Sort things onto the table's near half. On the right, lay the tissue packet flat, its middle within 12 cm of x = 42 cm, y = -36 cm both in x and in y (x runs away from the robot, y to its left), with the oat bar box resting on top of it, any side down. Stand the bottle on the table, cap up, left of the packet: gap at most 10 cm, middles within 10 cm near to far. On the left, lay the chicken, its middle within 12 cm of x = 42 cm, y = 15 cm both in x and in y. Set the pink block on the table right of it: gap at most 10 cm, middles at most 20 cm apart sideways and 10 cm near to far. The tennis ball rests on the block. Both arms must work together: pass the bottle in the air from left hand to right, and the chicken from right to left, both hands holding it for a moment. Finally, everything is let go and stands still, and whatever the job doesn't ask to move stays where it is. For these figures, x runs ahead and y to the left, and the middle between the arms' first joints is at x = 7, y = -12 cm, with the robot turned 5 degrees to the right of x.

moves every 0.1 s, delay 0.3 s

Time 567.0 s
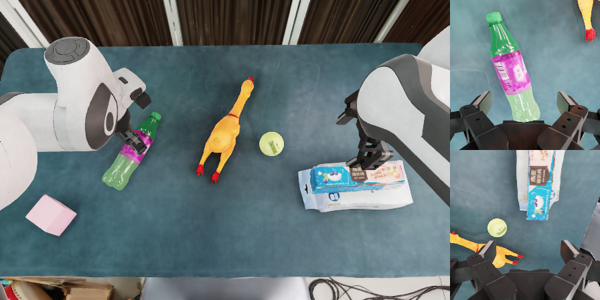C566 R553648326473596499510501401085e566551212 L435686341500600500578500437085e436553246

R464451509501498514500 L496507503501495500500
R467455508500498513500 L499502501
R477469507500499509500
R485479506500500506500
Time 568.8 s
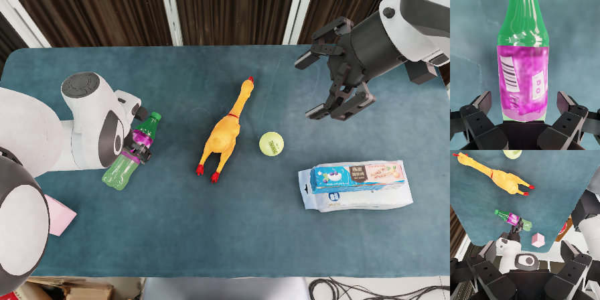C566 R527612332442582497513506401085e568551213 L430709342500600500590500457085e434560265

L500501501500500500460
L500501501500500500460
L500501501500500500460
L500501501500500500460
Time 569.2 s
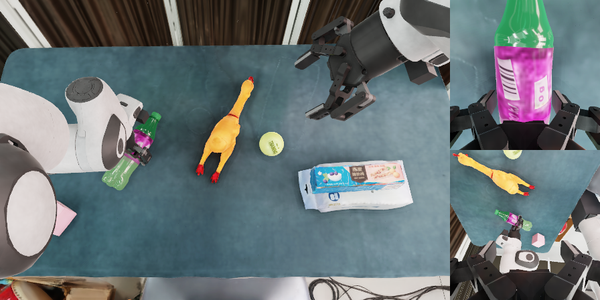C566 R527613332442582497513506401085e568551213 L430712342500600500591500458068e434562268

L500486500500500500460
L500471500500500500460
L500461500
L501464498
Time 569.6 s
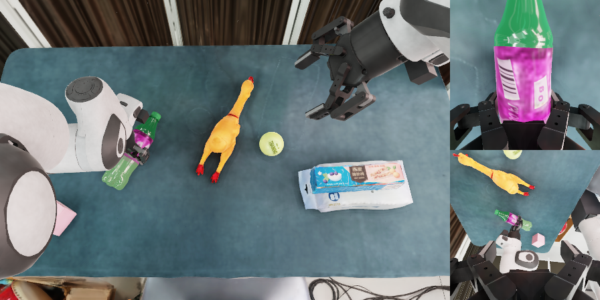C566 R527612332442582497513506401085e568551213 L430711343500600500591500458057e434562267

L501484498
L501496499
L500502499
hold
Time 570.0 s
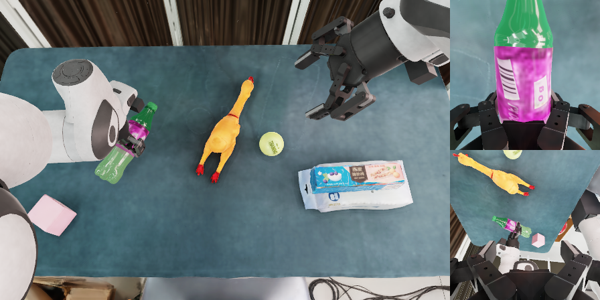C566 R527612332442582497513506401085e568551213 L430698343500600501591500458057e434557258

hold
hold
R491512500 L508495498500504496490
R483523500 L517492496500509492490
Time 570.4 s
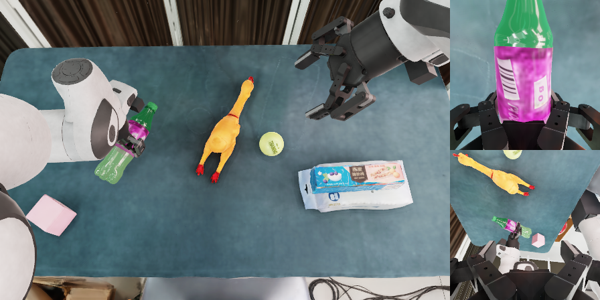C566 R527613332442582497513506401085e567551213 L430698343500600500591500458057e435557257

R471539500 L534483492502516485490
R467544502 L544478490503522481490
R474536502 L552474487506525477490
R488516502 L533483492505516484490
R494506501 L536483491506517482490
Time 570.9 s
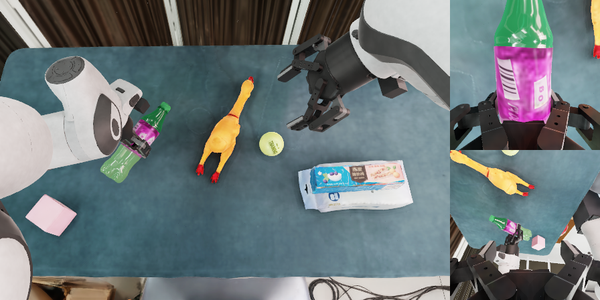C566 R519623331443582497513506401085e566550214 L440694341514599501581489442057e435555254

R496502500 L548478488510524478490
R496505500 L565468488515527471490
R499501502 L558469488518523474490
L553475487518521475490
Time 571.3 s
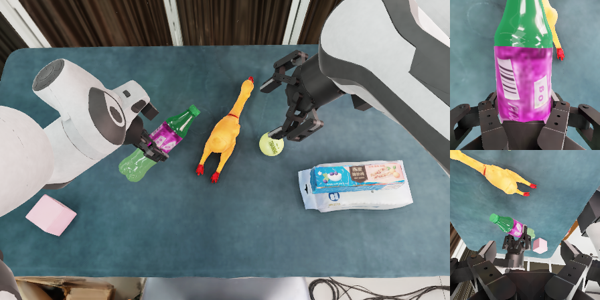C566 R514631331443582498513506401085e565550217 L457686337541591501554477419057e437553247

L545479490516517480490
L538481492514513483490
L524487495510508489490
L516491495507505492490
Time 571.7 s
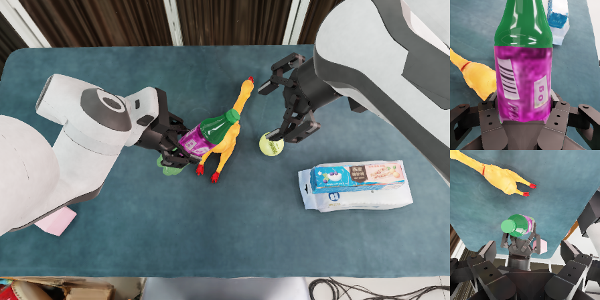C566 R513632332443582498513506401085e565550217 L481674332572570502516487402057e439552242

L507497497503502497490
L503498499
hold
hold
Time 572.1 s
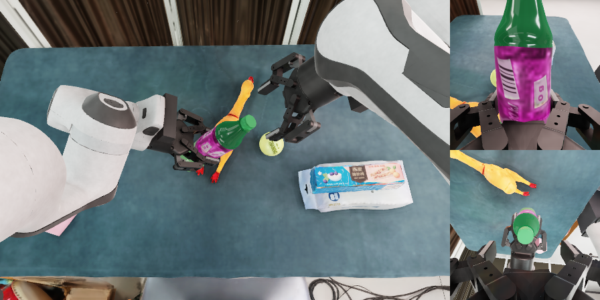C566 R513632332442582498513506401085e565550217 L491669330581558502503499400057e439552242

hold
R494509501500499501500
R488518501
R483526501499500501469
R482525501500501500469
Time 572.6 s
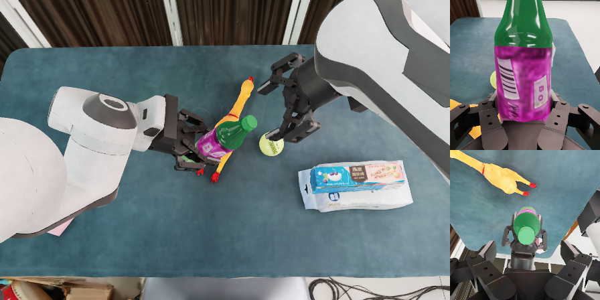C566 R513632332442582497513506401085e565550218 L491669330582558503504499400057e439552242

R487516500500500500473
R492511500501500500482
R497505500500500500460
R499502500501501500460
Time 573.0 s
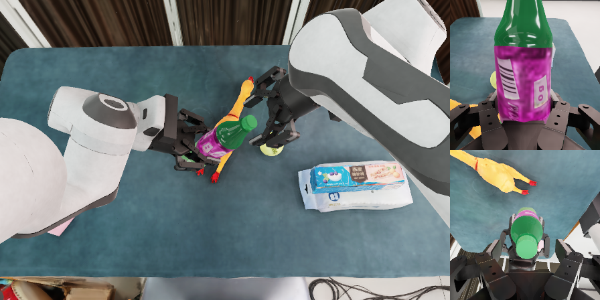C566 R506641332441581496514505401067e563550222 L491669330582558503504499400057e439552242

R500500500500500500460
R500500500500500500460
R500500499500500500466
R500500499500500500470
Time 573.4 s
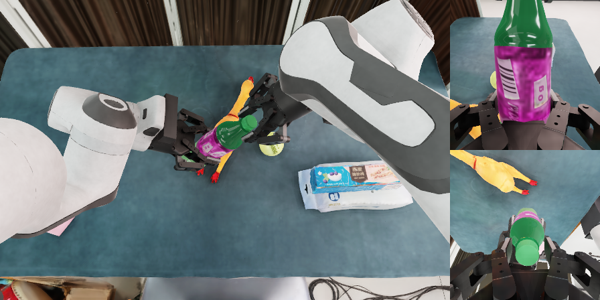C566 R505643332441581496514505401039e562550223 L491669330582558502503499400057e439552242

R500500499500500500470
R500500499500500500470
hold
hold
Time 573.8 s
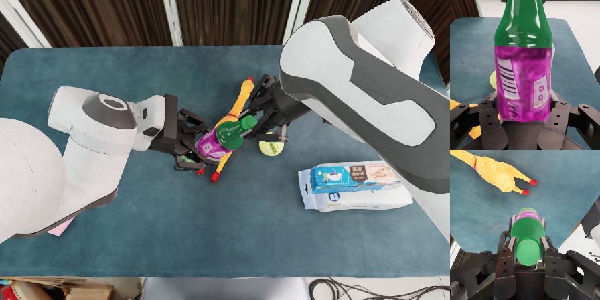C566 R505643332441581496514506401030e562550223 L491669330582558502503499400057e439552242

L500500500500500500528
L500500500500500500528
L500500500500500500528
L500500500500500500521
R501499502 L488491499500500500513
L476483499
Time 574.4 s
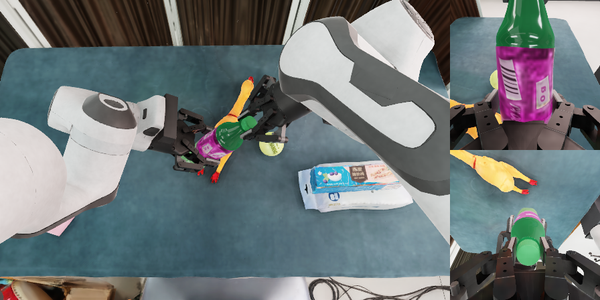C566 R505643331441581496514505401030e562550223 L491669330582558502503499400068e439552241

L457472497500500505500
L450470495500501510500
R507502497500500495490 L449475492499501520500
R514503493500500490490 L451483490499501526500
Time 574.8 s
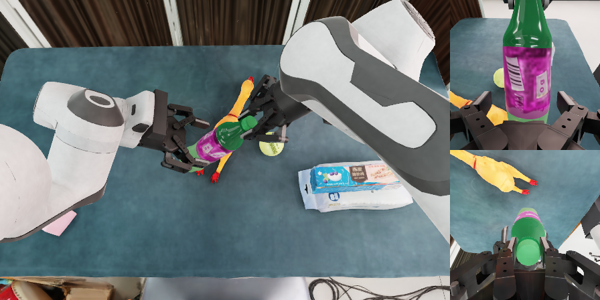C566 R505643331441581496514506401030e562550223 L484664331581559503504500400085e439551237

R525505485501501482490 L452491488499500530500
R531506479501501477490 L451493487499500529500
R536509477501501473490 L448494486499500530500
R536509478501500473490 L448492487499500530500
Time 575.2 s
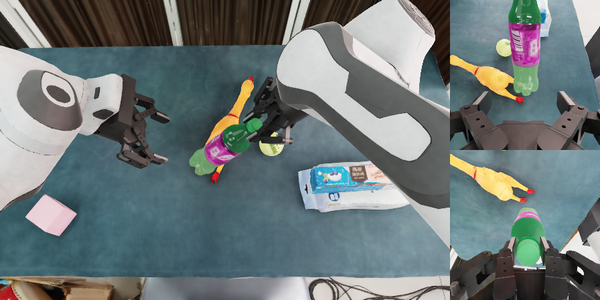C566 R509644330449586496515504401030e563550221 L463655328560580502503500400085e440550221

R528516484501500475490 L455493488499500526500
R520521488501501477490 L460495489499500522500
R508529496501501487490 L471497493499500516500
R503531500501500495490 L481498495500500511500
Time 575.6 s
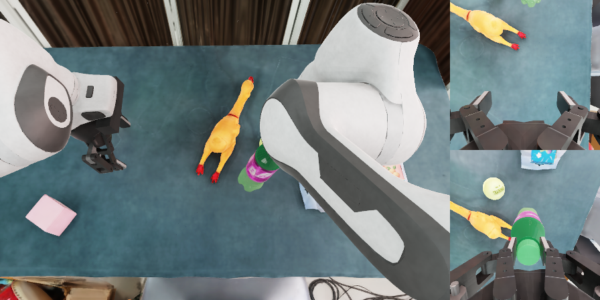C566 R523648322484599498516501401030e563550212 L443652322522598501503500400085e446552210

R502524502 L493499497500500505500
R501515501 L497501498
R499504501
hold
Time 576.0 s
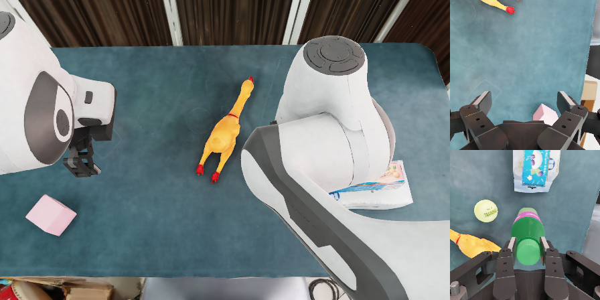C566 R527659319500600499515499401030e560550213 L432650320501600500504500400085e449554206

hold
hold
R500500500500500500532
R500500500500500500532
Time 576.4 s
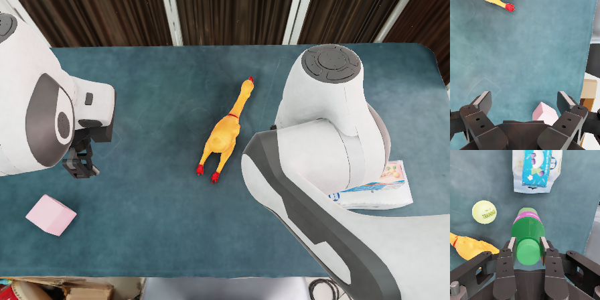C566 R527661319500600500516500401030e560550215 L432650319500600500504500400085e450554205

R500500500500500500532
R500500500500500500524
R500500500500500500515
R500500500500500500506
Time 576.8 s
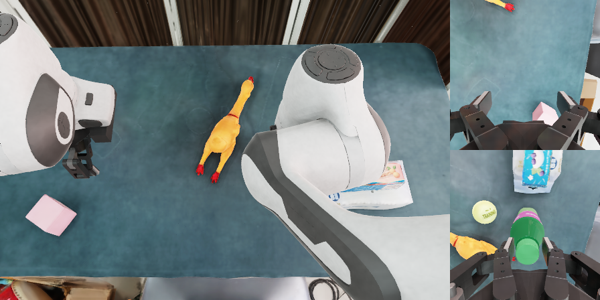C566 R527661320500600500516500401043e560550215 L432650319500600500504500400085e450554206

hold
hold
R500486500
R500472500
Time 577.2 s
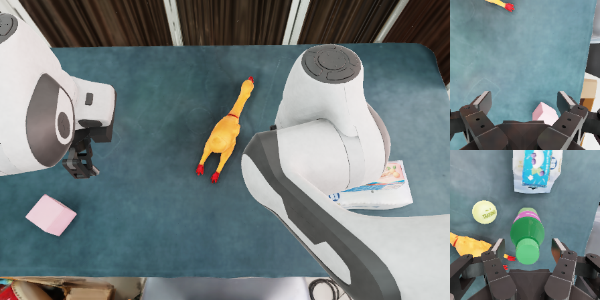C566 R527661320500600500516500401062e560550214 L432650319500600500504500400085e450554206

R499465503499499500523
R497471506499497500523
R492499521498491500519
R489518532497487501510
R484535544496483502500
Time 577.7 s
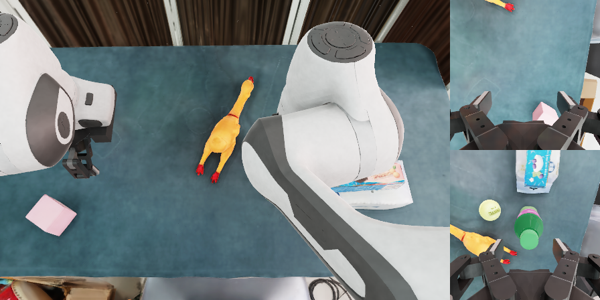C566 R526651321500600500517500401070e560551213 L432650319500600500504500400085e450554206

R483538550496480503500
R480537550496478504500
R500500500500500500500
R500500500500500500500
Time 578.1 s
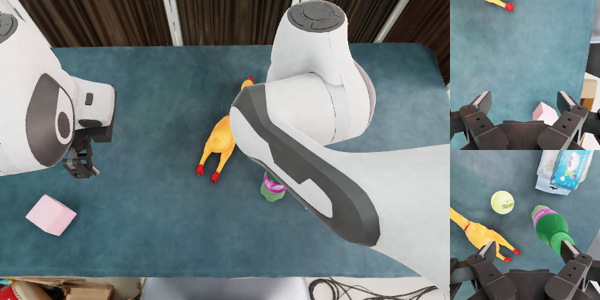C566 R522658332500600496532497405085e557551227 L432650319500600500504500400085e450554206

R510487480502494498500
R498490490501496501500
R498504503
R500505504
